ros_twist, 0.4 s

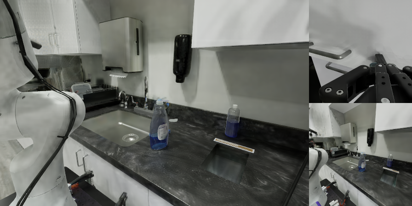R 441 -552 859, 87 -23 -43, 42 -10 90, 0. Camera -118 -450 558, 80 53 -27, 56 -83 1

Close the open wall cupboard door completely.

twist: {linear: {x: 0.044, y: -0.008, z: 0.001}, angular: {x: 0.00, y: 0.00, z: 0.00}}
gripper: {position: 0.000}
